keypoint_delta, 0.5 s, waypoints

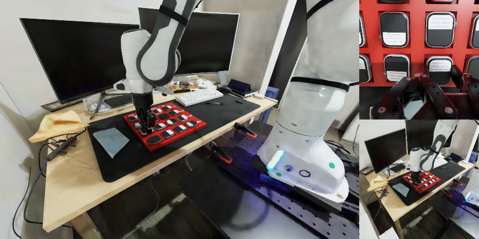R -135 335 481, 0 100 0, 60 0 -80, 41. Camera 368, 0 52 86, 100 -1 0

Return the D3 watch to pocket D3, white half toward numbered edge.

R499499500508501489492501511
